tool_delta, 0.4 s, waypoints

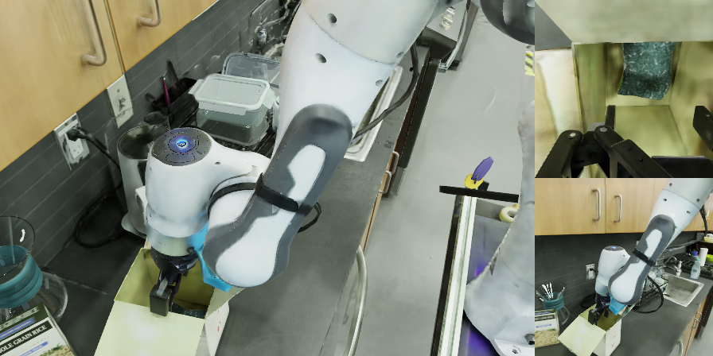R -161 672 417, -17 98 3, -23 -1 -97, 74. Camera 801, 0 69 72, 100 0 0

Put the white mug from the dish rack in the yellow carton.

R493493424501487500501
